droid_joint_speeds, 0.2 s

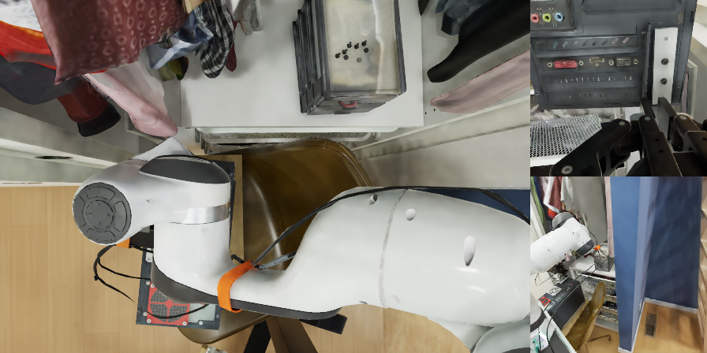R joints -7 68 59 -117 -96 125 95, 354 447 -48, 19 3 -98, -25 97 -2, 13. Camera 372 317 731, 5 -7 -100, 37 -93 8

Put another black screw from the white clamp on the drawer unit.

[-0.01, 0.00, 0.00, -0.01, -0.03, 0.01, 0.00, 0.85]
